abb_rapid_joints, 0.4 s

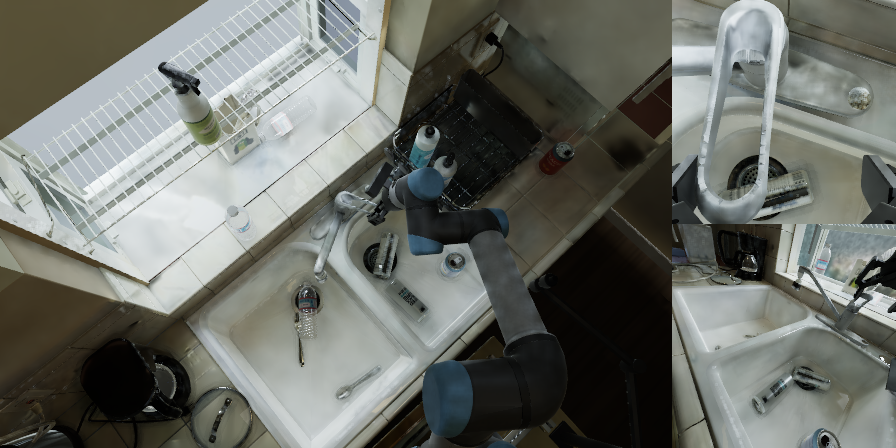R joints -216 -64 92 -130 -74 -53, 668 -238 162, 32 11 -94, 32 -95 -1, 85. Camera 416 135 1399, 22 -19 -96, -66 -75 0
MoveAbsJ [-216.2,-63.6,92.0,-130.1,-73.7,-53.1], vmax, fine, tool0;
g_MoveTo 85.0;

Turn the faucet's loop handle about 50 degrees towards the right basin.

MoveAbsJ [-216.8,-62.6,90.0,-128.0,-73.0,-57.5], vmax, fine, tool0;
